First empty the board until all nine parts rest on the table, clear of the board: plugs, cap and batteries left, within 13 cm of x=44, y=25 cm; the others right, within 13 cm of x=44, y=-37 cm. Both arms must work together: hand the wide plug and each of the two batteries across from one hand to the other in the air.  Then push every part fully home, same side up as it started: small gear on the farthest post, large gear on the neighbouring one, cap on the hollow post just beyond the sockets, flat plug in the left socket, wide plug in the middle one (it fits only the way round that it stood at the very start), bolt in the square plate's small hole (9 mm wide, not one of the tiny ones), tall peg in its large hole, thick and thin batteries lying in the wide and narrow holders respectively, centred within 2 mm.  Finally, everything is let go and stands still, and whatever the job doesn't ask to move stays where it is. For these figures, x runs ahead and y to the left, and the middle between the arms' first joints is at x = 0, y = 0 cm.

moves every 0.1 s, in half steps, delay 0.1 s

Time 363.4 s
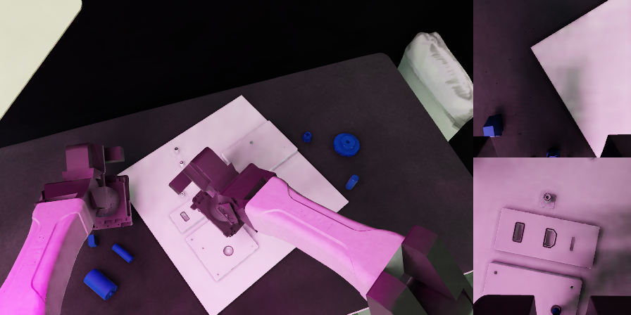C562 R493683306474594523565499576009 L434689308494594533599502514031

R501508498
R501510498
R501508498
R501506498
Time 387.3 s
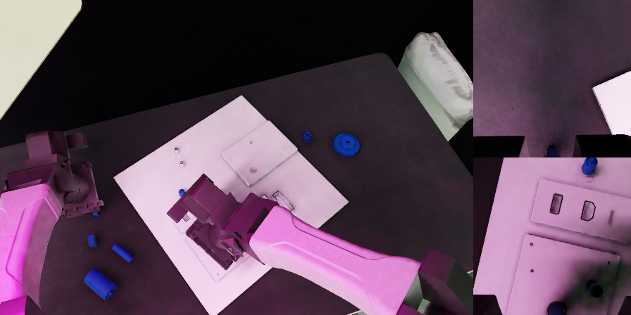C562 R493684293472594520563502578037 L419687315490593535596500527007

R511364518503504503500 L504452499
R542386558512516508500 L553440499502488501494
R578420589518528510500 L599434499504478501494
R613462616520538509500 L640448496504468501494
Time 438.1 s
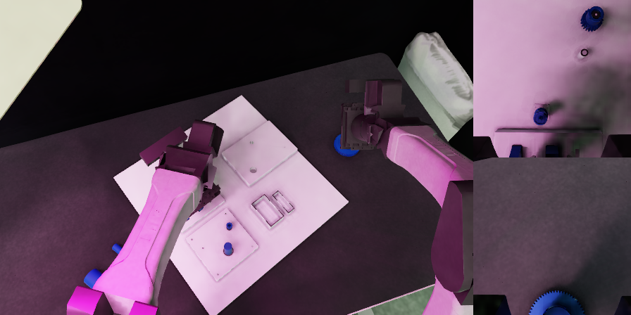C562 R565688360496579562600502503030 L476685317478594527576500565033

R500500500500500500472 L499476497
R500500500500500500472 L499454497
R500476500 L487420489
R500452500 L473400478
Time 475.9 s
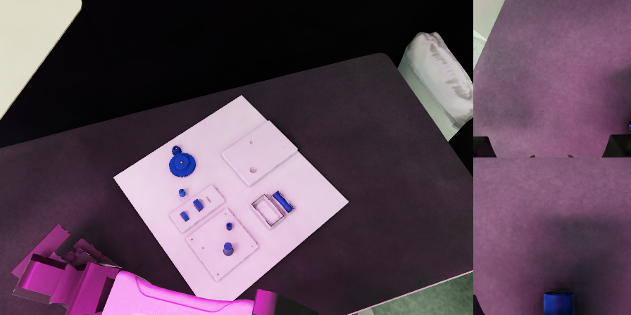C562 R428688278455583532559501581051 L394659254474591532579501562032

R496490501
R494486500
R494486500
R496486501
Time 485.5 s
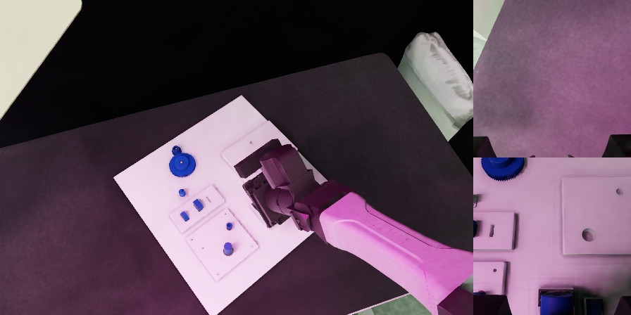C562 R513685316464583543579502562029 L394659254474591532579501562032

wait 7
R499496502499500502525
R499494502499500502525
R497494501499500502524
R496492501500500500505
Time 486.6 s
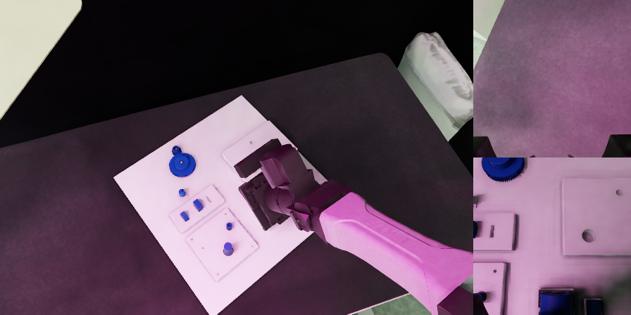C562 R513684316464583543579502562055 L394659254474591532579501562032

R496468501
R497444501
R518406508500506500500
R540374513500512500500
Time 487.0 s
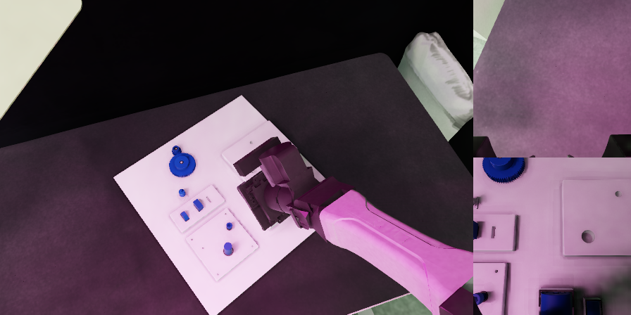C562 R512681317465583543579502562053 L394659254474591532579501562032

R587378523498526499500
R631396531496538499500
R656432527491544495500
R654458518485542493500
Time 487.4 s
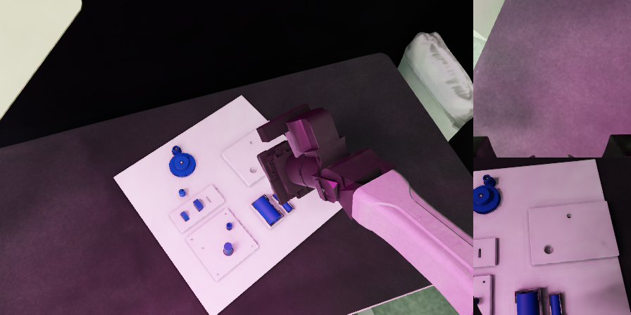C562 R528665325472582550589502546053 L394659254474591532579501562032

R632464510485536495500
R614460513489532496500
R595464513492526497500
R583474511492522497500
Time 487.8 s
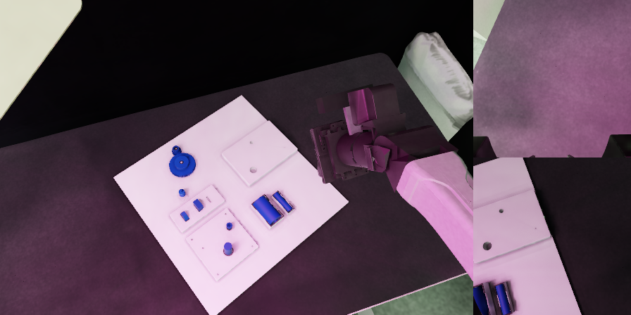C562 R549659330484584552596502527053 L394659254474591532579501562032

R568488506491518497500
R558496503491514497500
R536502499492508497500
R520506496494504498500
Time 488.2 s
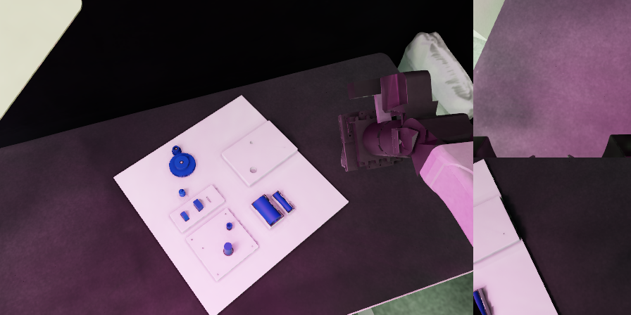C562 R557659332489585551598502518053 L394659254474591532579501562032

R510502495
R506500494
R506500494
R506500496
R506500494
R506500494
R506500496
R506500496
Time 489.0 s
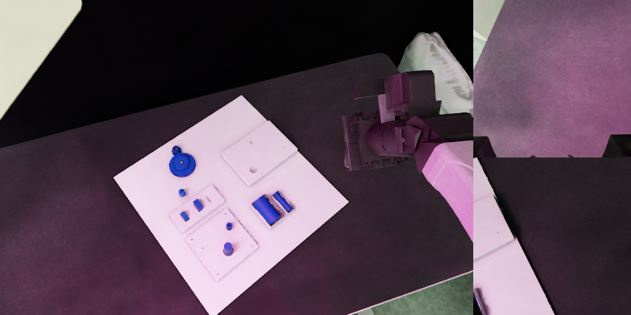C562 R559660332489586550599502517053 L394659254474591532579501562032

R505498497
R502496501
R499496502
R499496504
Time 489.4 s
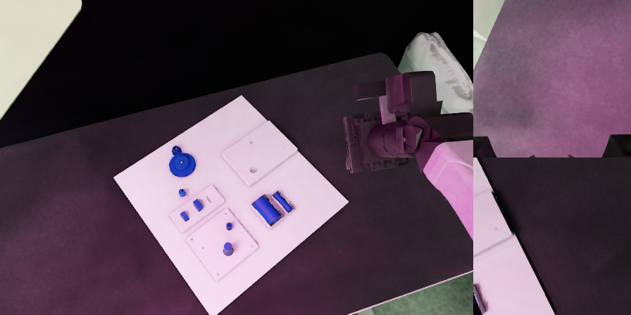C562 R559660331490587549599502517053 L394659254474591532579501562032

R499496504
R499496504
hold
hold
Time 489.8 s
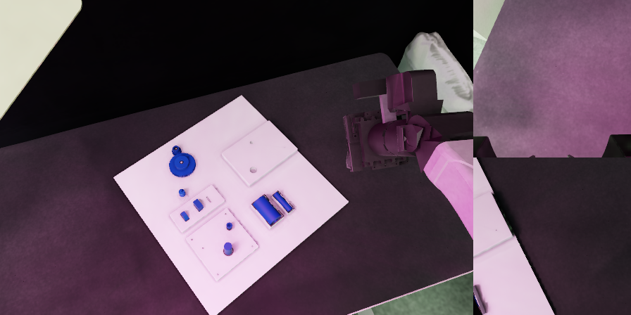C562 R559659331490586549599502517053 L394659254474591532579501562032

hold
hold
hold
hold
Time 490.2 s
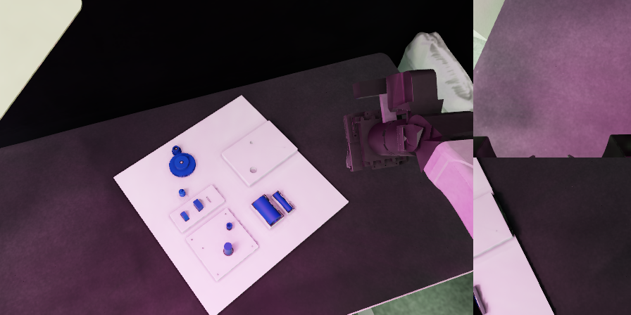C562 R559659332490586549599502517053 L394659254474591532579501562032

hold
hold
hold
hold
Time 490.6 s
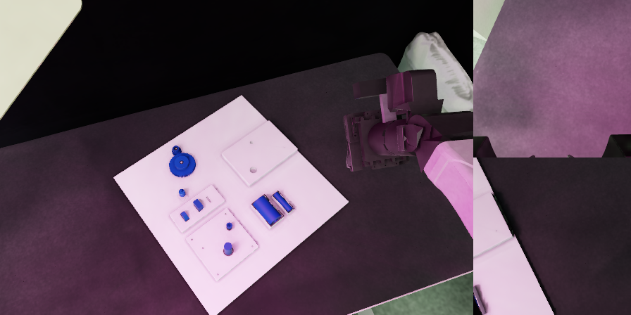C562 R559659332490586549599502517053 L394659254474591532579501562032

hold
hold
hold
hold
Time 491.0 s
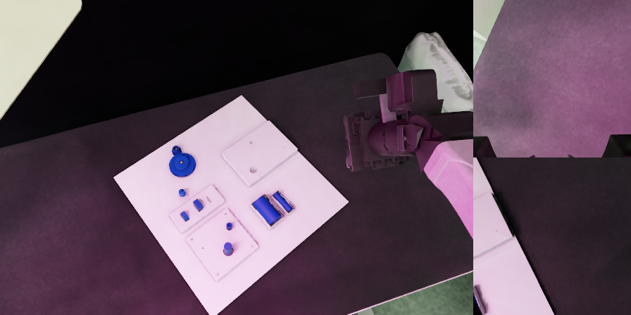C562 R559659332490586549599502517053 L394659254474591532579501562032

done
